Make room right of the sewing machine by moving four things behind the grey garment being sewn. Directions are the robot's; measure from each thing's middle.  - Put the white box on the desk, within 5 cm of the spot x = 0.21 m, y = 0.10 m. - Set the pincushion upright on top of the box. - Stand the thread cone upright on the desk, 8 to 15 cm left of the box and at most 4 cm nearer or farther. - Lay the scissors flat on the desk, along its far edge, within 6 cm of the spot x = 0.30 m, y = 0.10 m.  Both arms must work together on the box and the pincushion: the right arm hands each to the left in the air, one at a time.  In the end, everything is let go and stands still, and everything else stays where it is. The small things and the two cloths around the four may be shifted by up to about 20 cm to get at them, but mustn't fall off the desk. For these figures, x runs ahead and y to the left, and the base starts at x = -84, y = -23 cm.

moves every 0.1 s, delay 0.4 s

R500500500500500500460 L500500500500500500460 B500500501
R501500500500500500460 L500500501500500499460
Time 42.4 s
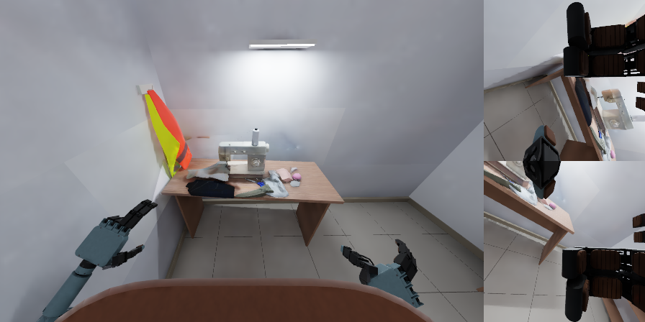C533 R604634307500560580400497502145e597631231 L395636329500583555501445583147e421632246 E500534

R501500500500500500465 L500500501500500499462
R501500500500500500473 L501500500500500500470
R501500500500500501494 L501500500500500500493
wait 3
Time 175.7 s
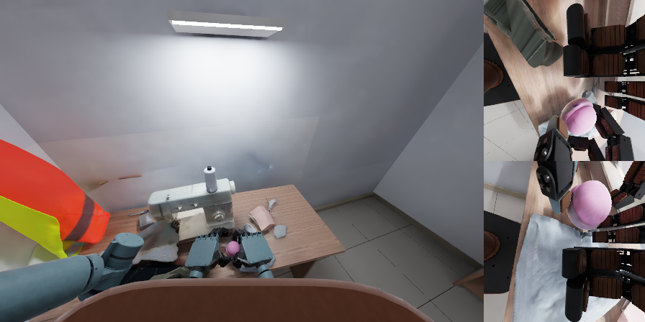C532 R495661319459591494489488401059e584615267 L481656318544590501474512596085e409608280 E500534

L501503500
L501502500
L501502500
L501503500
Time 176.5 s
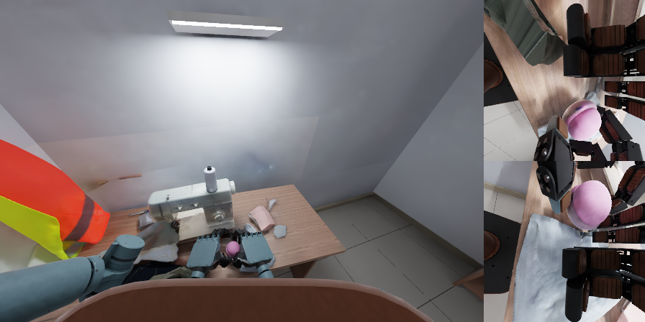C532 R495661319459591494489488401059e584615267 L482658318544590500474512596085e410609279 E500534

L501502500
L501502500
L500502499
L500502499
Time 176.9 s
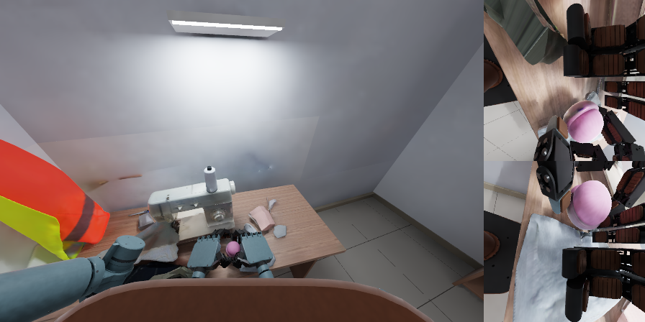C532 R495661319459591494489488401059e584615267 L482659318544590500474512596085e411609278 E500534

hold
hold
hold
hold
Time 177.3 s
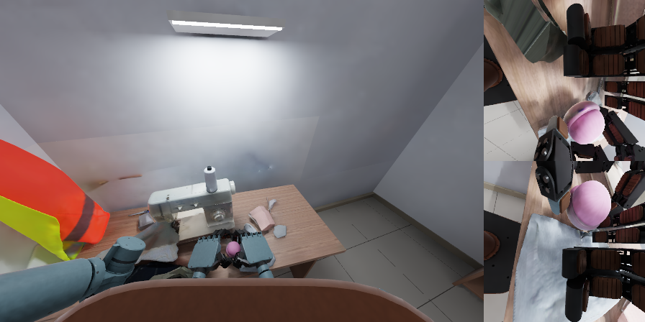C532 R495661319459591494489488401058e584615267 L483659318544590500474512596085e411610278 E500534

L497495500
L493490499
L495494499
L494494499
L492491498
L491491498
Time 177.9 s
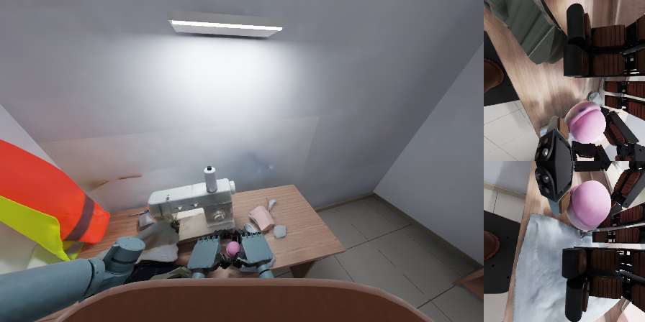C532 R495661319459591494489488401058e584615267 L482659318544590500474513596085e410610278 E500534

R495501499501498496500 L491492498
R490503499502497492500 L490492498
R488502499503496491500 L489492498
R492501499502497494500 L492495499
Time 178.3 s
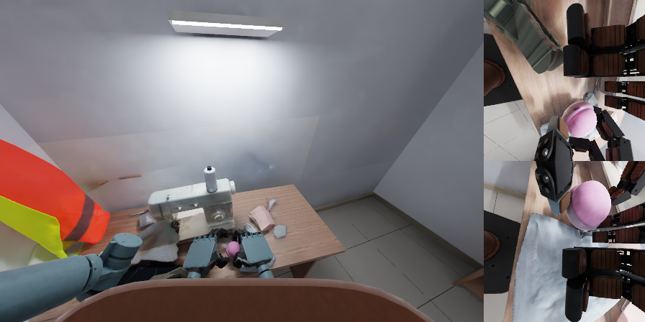C532 R495661319459591494489488401058e584615267 L479655317544590500474513596085e407608280 E500534

R493500499501498495500 L493495499
R492501499501497494500 L492494499
R491501499502497494500 L492495499
R493502499502498494500 L494495499
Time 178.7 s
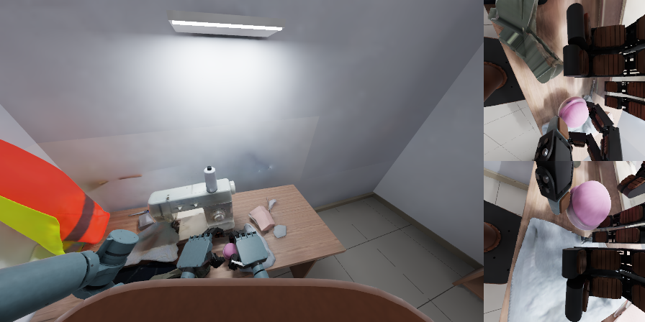C532 R491662318469595495492492401058e581614267 L475652316544590500474513596084e404607282 E500534

R494501499501498495500 L494495499
R496500500 L496497499
R499502501
R500505500500499499500
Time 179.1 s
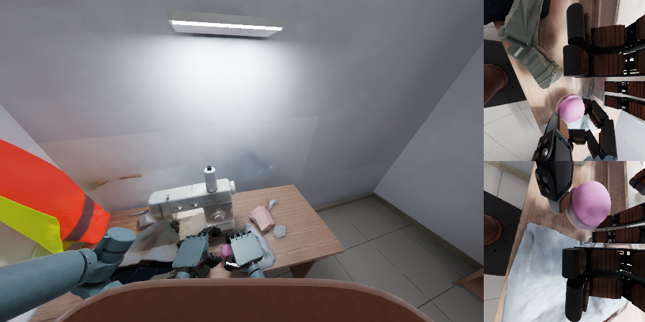C532 R488663318478597496495495400058e578613268 L472650315544590500474513596084e402606283 E500534

R500506500
R500505500
R500503500
R501503500
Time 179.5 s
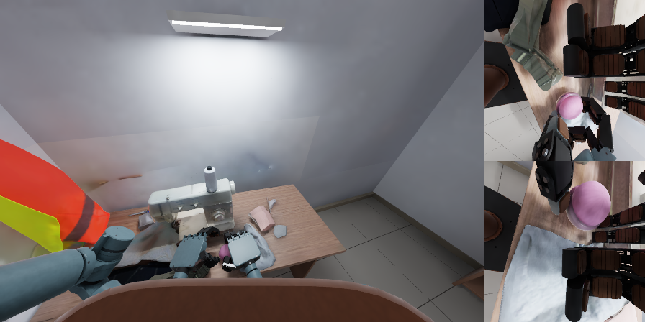C532 R487664318482598496497496400058e576613268 L471649315544590500474513596084e401605284 E500534

R501503501
R501504501
R501503500
R501503500
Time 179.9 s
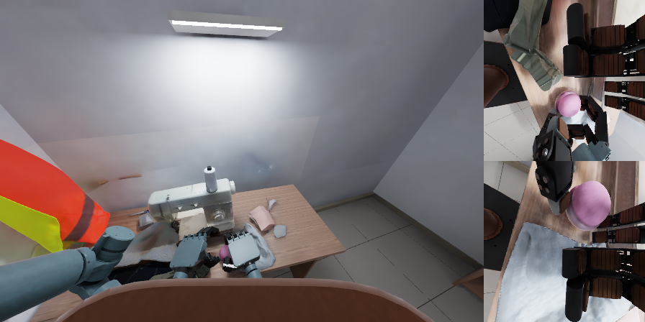C532 R487665318483598496497496400058e576613268 L471649315544590500474513596084e401605284 E500534

R501502500
R501502500
R501503500
R501503500
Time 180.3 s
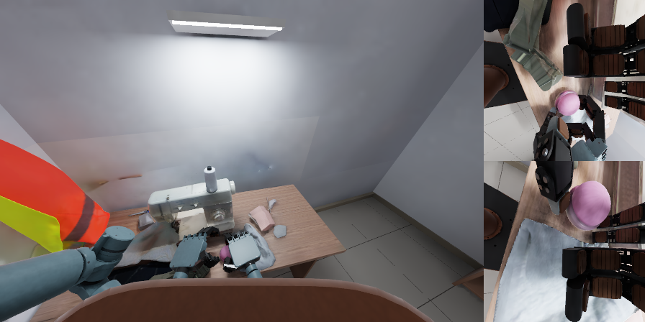C532 R487667319483598496497496400058e576613267 L471649315544590500474513596084e401605284 E500534

R501502500
hold
R501501501501500499512
R501501501501500499511
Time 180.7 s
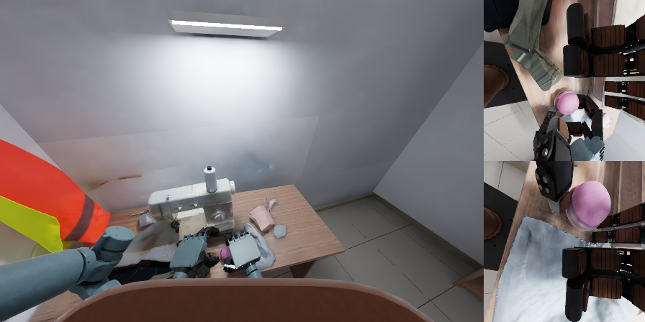C532 R488668319482598496497496400058e576613267 L471649315544590500474513596084e401605284 E500534

R501501501
R501501501500500500515
R502500501500500500515
R502500501500500500508
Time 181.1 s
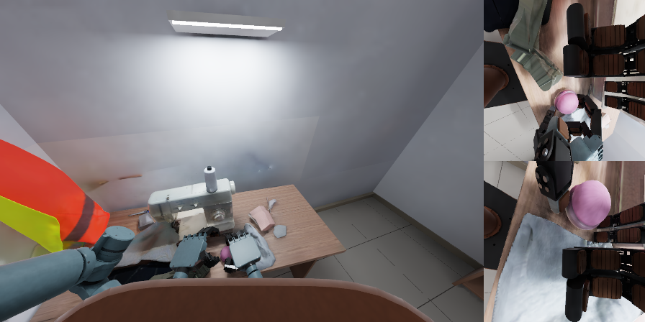C532 R488668319483599497497496400063e576613267 L471649315544590500474513596084e401605284 E500534

hold
hold
hold
hold
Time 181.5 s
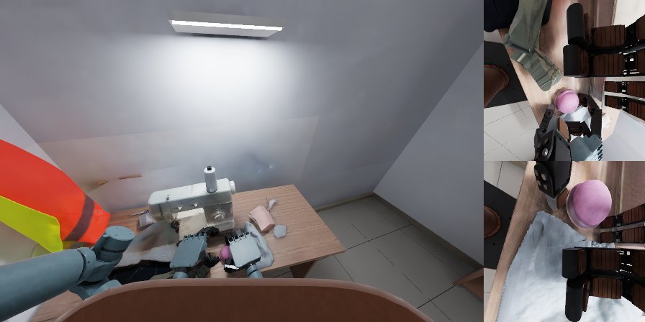C532 R488668319483599497497496400077e576613267 L471649315544590500474513596084e401605284 E500534

hold
R501500500
R502500501
R502500501
R502500501
R501500501
R501500501
R501500501500500500477
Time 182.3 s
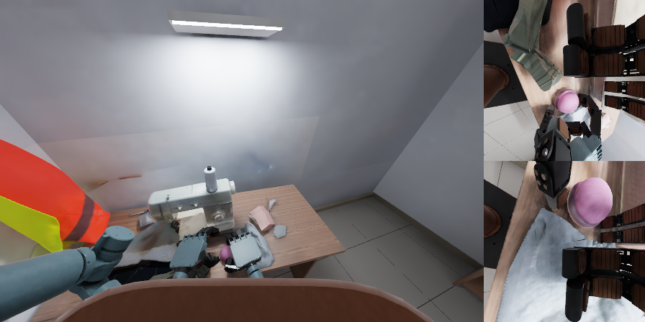C532 R489669319483599497497496400078e577613267 L471649315544590500474513596085e401605284 E500534

R501500501500500500477
R501500500
hold
hold
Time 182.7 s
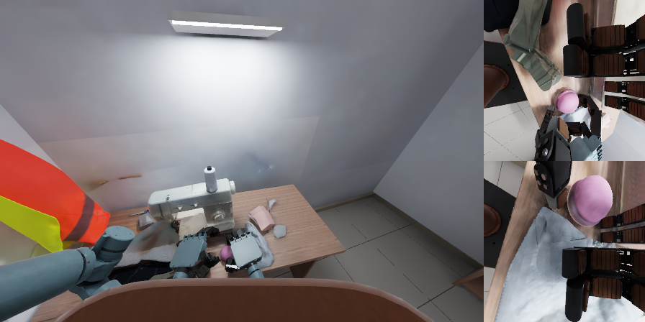C532 R490669319484599497498497400071e577613267 L471649315544590500474513596085e401605284 E500534

hold
hold
hold
hold
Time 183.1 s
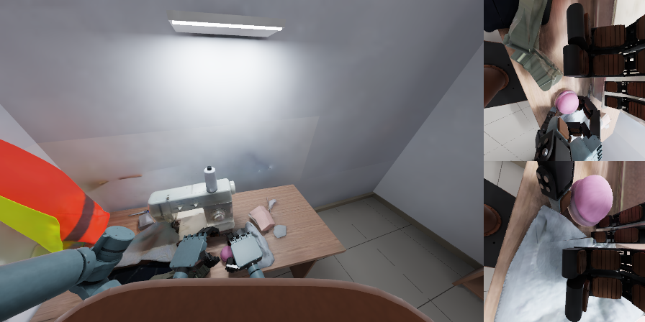C532 R490669319484599497498497400057e577613268 L471649315544590500474513596085e401605284 E500534

hold
R500496500500501501500
R501493500
R501492500499501502500
R501492500499501503500
R503493500499502505500 L505503502
R505494500499503506500 L510507503
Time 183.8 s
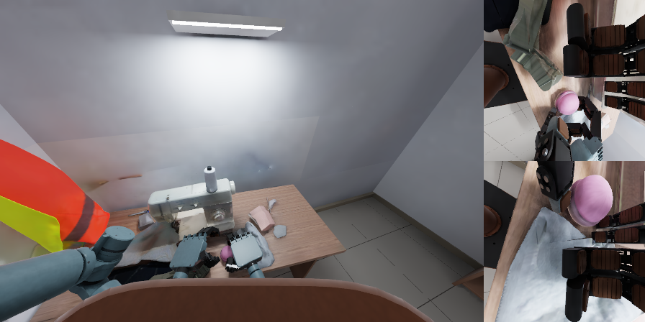C532 R490668319483598497497496400057e578613268 L471649315544590500474513596085e401605284 E500534

R504496500499502504500 L507505502
R504497500499502505500 L507504502499501501500
R506497500499503507500 L509506502
R506498500499503505500 L507505502
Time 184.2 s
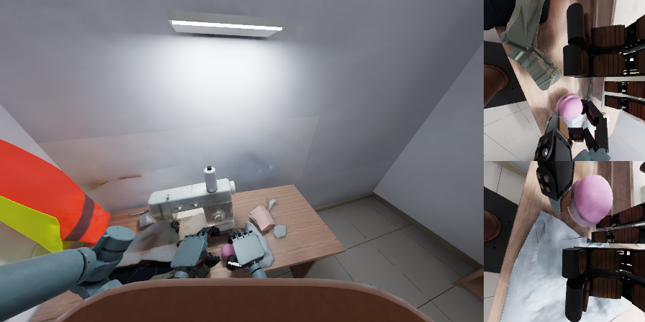C532 R491664320477597496495495400057e580613268 L472649316544590501474512596085e401605284 E500534

R505498500499503505500 L507504502
R504497500499503506500 L507505502
R505498500499502505500 L507505502
R504499500499502504500 L505503501
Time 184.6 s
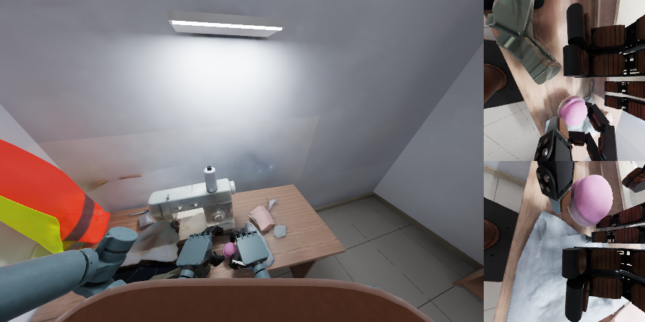C532 R493663320469595496492493401057e582614268 L475651317543590500475512596085e404606283 E500534

R502500500 L505503501
L505504501500501501500
L504504501
L503503501
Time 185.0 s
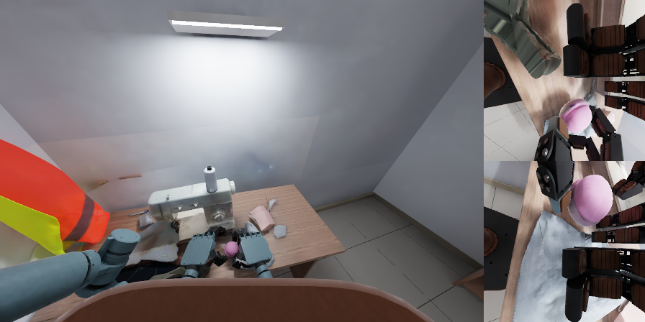C532 R495662320461592496489491401057e583615267 L478653318543590500475512596085e406607282 E500534

L503503501
L503502501
L502502500
L501503500
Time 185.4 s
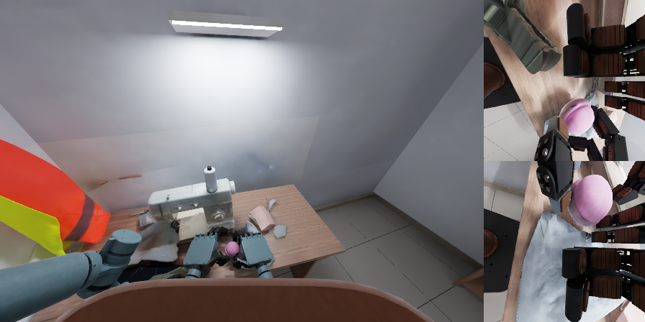C532 R495662319460592496488490401057e584615267 L480655318542591499476512596085e407607282 E500534

L501503500
L501503500
L501502500
L501502500
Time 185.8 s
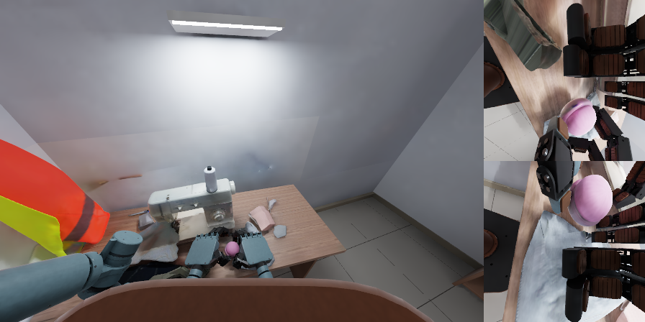C532 R495662319460592496488490401057e584615267 L481656319542591499475512596085e408608281 E500534

L501502500
L501502500
L501502500
L501503500
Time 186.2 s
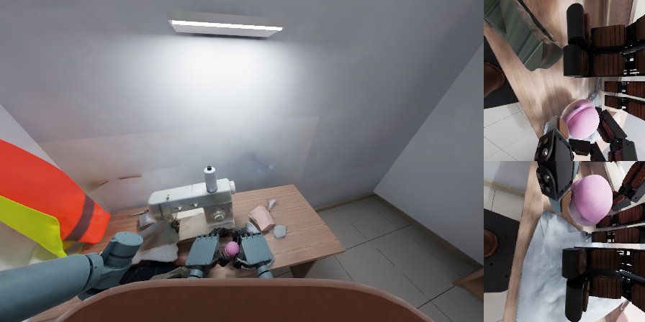C532 R495662319460592496488490401057e584615267 L481657319542591499475513596085e409608280 E500534

L501503500
L501502499
L500502500
L500502500
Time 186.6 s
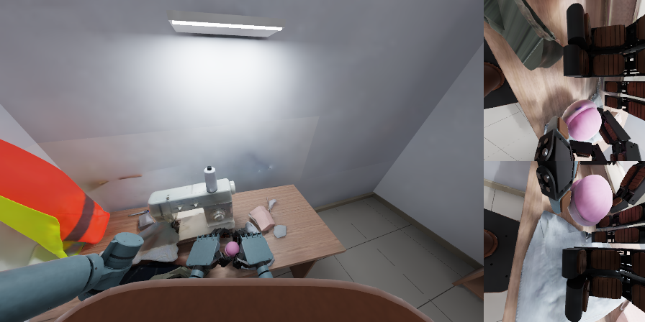C532 R495662319460592496488490401057e584615267 L481658319542591499475513596085e409608280 E500534

L500502500
hold
hold
hold
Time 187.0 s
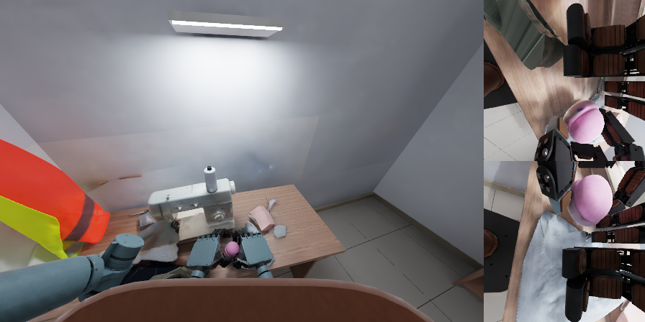C532 R495662319460592496488490401057e584615266 L482659319542591499475513596085e409609279 E500534

hold
L501500499500500500495
L501500498
L500501497
hold
L501501499
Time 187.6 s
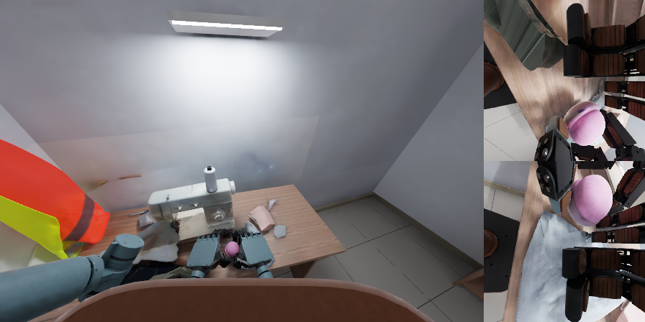C532 R495662319460592496488490401057e584615266 L482659319542591499475513596084e409609279 E500534

L502500499
hold
L501501499500501500493
L502501499500501500493
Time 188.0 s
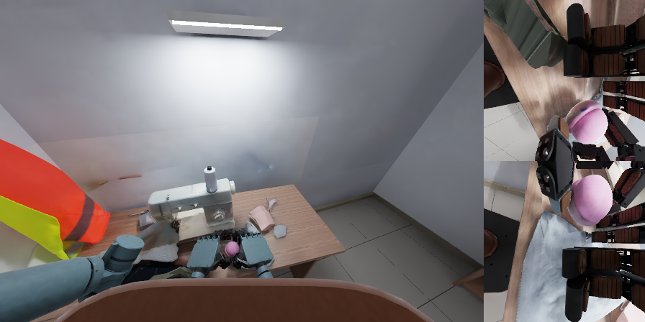C532 R495662319460592496488490401057e584615266 L482660318542591499475513596080e410609279 E500534

hold
hold
hold
hold
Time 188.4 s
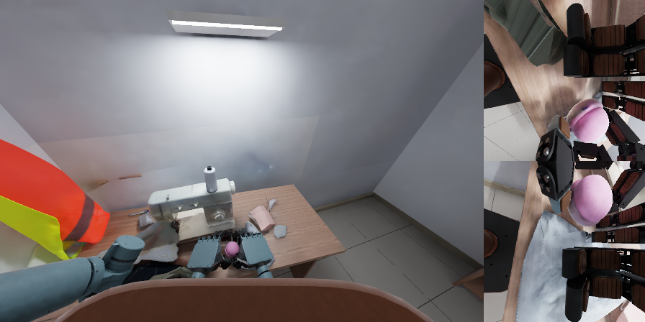C532 R495662319460592496488490401057e584615266 L483660317542591499476513596074e410609278 E500534

hold
L501501500
L501501501
L501501502
L501501502
L502501501
L502501501
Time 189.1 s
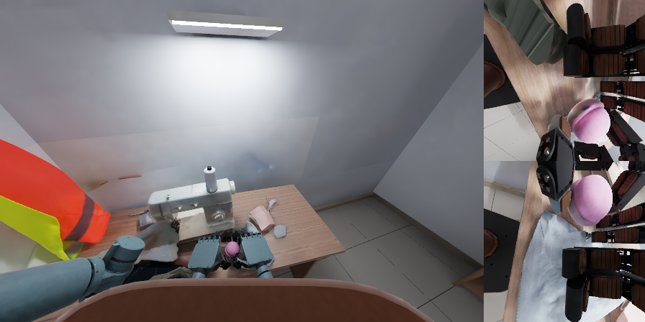C532 R495662319460592496488490401057e584615266 L483660317542591499476513596072e410609278 E500534

hold
L501500500500500500482
L501500500500500500482
hold
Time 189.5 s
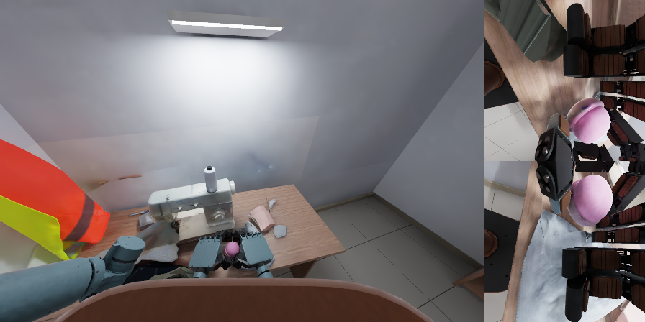C532 R495662320461592496488490401057e584615266 L484660318543590499476513596072e411609278 E500534

hold
hold
hold
hold
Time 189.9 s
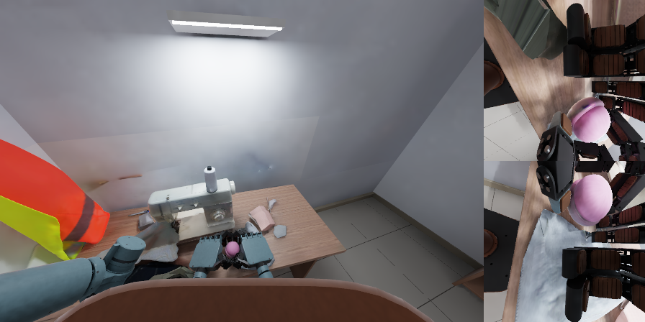C532 R495662320461592496488490401057e584615267 L484660318543590499476513596058e411609278 E500534

hold
R502500500500500500515
R503500499500500500515
R505497499500500500517
R507494499500500500513
R507491500500500500510
R505488500500499500506
R503490500
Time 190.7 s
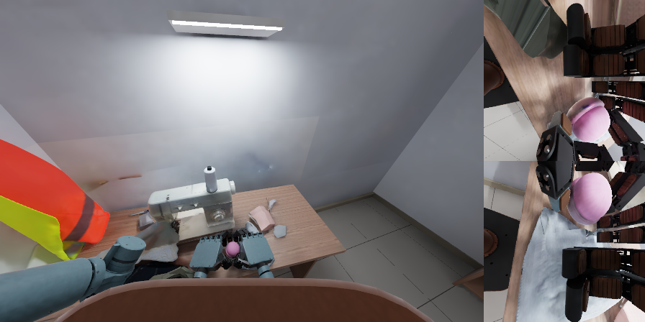C532 R496662320461592496488490401069e585616267 L485660318543590498477513596058e411609278 E500534

R503490500
R504487499 L498501500
R505485498 L498502500
R502489498 L499502501
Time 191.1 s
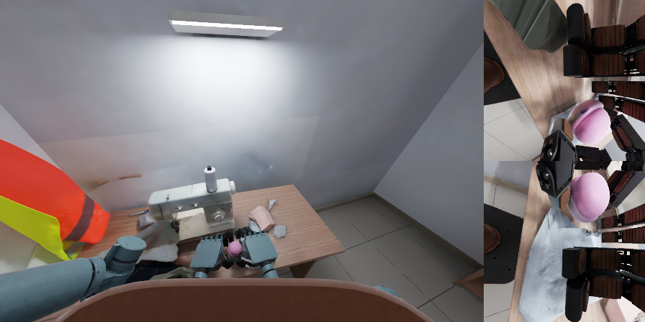C532 R500659320464593496488491401078e589615268 L486659317545589498478513597062e411609278 E500534

R501489498 L498502501
R507490500 L500500500500500500506
R507488500
R505491500
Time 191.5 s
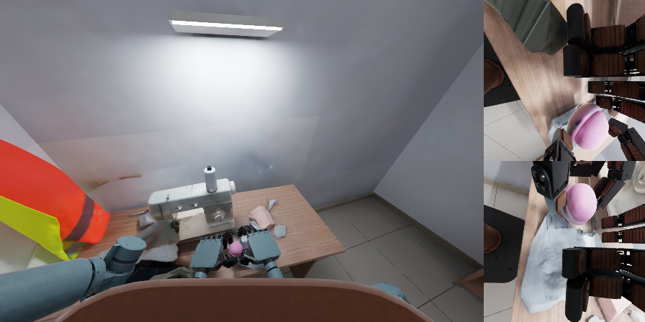C532 R501654319461592495488490401080e592615270 L484660318543590499477512596060e411609278 E500534

R505490500
R507489500
R508488500
R506491500
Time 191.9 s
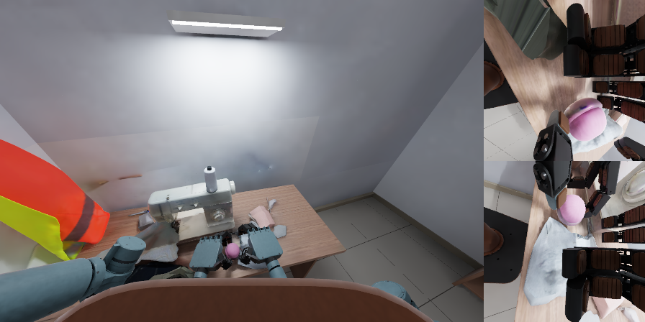C532 R503650319461592495489490401081e595615271 L484661318542591499476512596058e411610278 E500534

R502496500
hold
hold
hold
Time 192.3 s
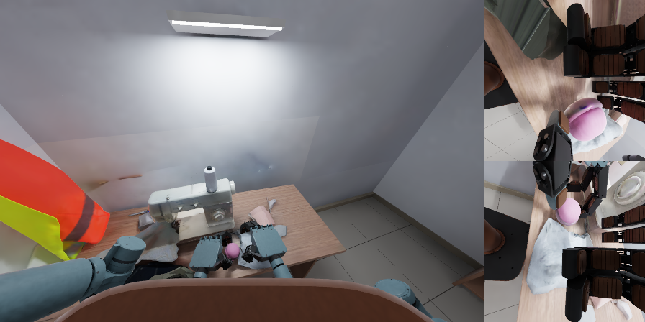C532 R505645318461592495489490401081e598614272 L484661318542591499476512596058e411610278 E500534

L498496501502502499500e495499502
L494485504508508496500e482496508
L488473503513515493500e466490515
L481465496515521492500e453483519
L474461483513526492500e444476520
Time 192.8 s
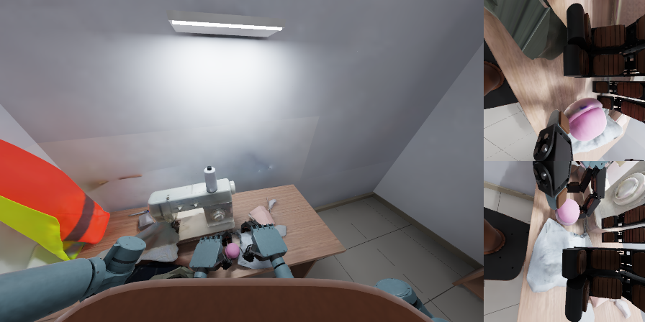C532 R506645319461592495489490401081e599614272 L484661318542591499477512596058e410609279 E500534

L468462469509528492500e440469517
L465464460505526493500e444466511
L465468458501522495500e451467506
L471474465498517496500e462471502
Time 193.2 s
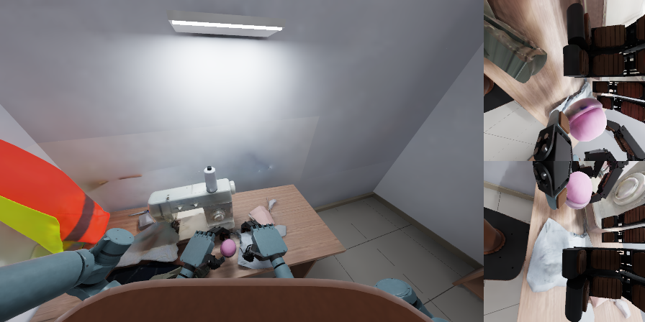C532 R506645319461592495489490401081e599614272 L479648316554584502503496600058e396604284 E500534

L481484479498510498500e477482500
L492494492500503500500e491493499
L499499499
hold
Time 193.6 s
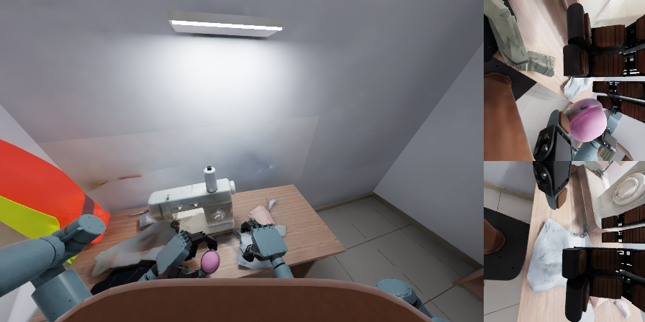C532 R506645319461592495489490401081e599614272 L466633300561578485537489592058e375592288 E500534

hold
hold
L490500504499498500500e495498498
L465499514496491500500e481490494
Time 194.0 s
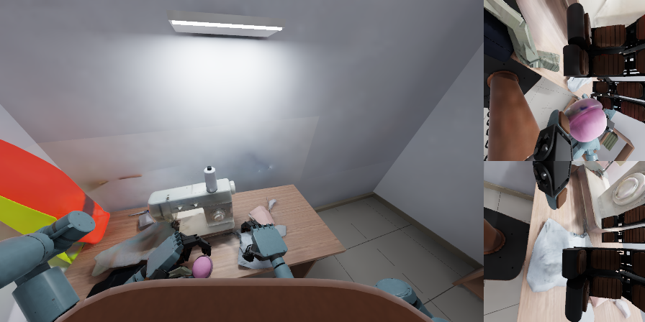C532 R506645319461592495489490401081e599614272 L463630296561577481543489590058e369588288 E500534

L434497525493482500500e466480487
L409492530492474500500e455471479
L393485528492470500500e452464471
L389478520494468500500e455461467
L398474509497470500500e463464465
L418476501499475499500e473471469
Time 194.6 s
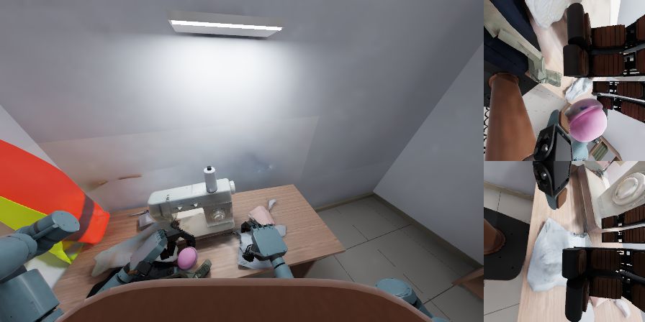C532 R506645319461592495489490401081e599614272 L443629303564575487525495597058e360582284 E500534

L450484498500484500500e485482480
L481494499500494500500e494492492
L496499500
hold
